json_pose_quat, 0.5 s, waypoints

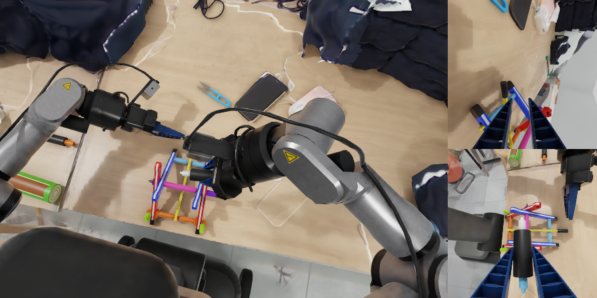R 272 -62 243, -22 54 -81, 98 12 -19, 27. L 371 54 93, 5 -89 -46, 0 -46 89, 23. Camera 189 -120 911, 21 6 -98, 26 -97 0
{"right": {"position": [0.272, -0.062, 0.243], "rotation": [0.278, -0.652, -0.694, -0.126], "gripper": 0.027}, "left": {"position": [0.371, 0.054, 0.093], "rotation": [0.518, 0.855, 0.013, 0.020], "gripper": 0.023}}

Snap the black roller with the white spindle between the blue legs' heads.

{"right": {"position": [0.208, -0.010, 0.276], "rotation": [0.120, -0.675, -0.719, -0.111], "gripper": 0.000}}
